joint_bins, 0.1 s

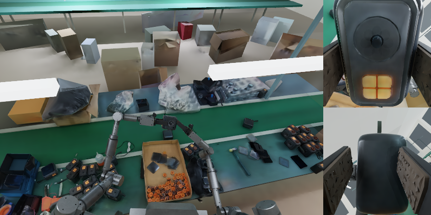R joints 125 -114 -68 -71 115 62 -52, 568 -76 404, 34 77 53, 77 9 -63, 41. L joints 25 111 -113 -76 -65 86 8, 570 16 409, 2 -99 -17, -76 -12 64, 53. Camera -120 46 1252, 70 -1 -71, 2 -100 3

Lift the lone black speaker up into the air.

127 128 128 126 127 128 130 254 128 128 128 128 129 128 128 124
